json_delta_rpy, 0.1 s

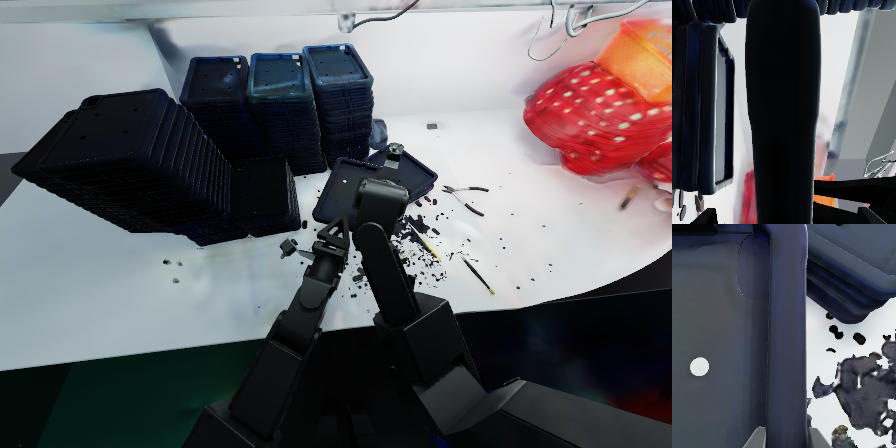R 524 -80 161, 61 -20 -77, -32 -95 0, 14. L 455 12 152, 94 -33 0, 0 0 100, 49. Base. Camera 218 26 566, 50 0 -86, 0 -100 0

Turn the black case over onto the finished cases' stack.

{"right": {"grip": 0.00}, "left": {"position": {"x": -0.1, "y": -0.2, "z": -1.7}, "rotation": {"roll": 0.1, "pitch": 0.2, "yaw": 0.0}, "grip": 0.50}}
